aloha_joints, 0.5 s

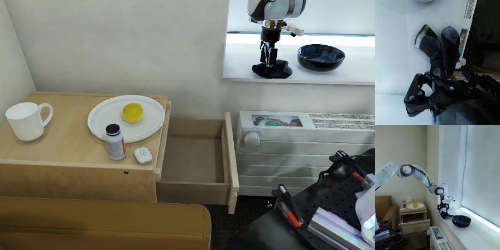R joints -16 50 -7 -83 6 132 -87, 662 -261 266, -3 1 -100, -87 50 3, 85. Camera -71 564 829, 66 -41 -64, -53 -85 0
[-0.280, 0.880, -0.122, -1.445, 0.110, 2.303, -1.515, 1.00]

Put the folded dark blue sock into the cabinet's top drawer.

[-0.292, 0.930, -0.110, -1.428, 0.112, 2.366, -1.537, 1.00]
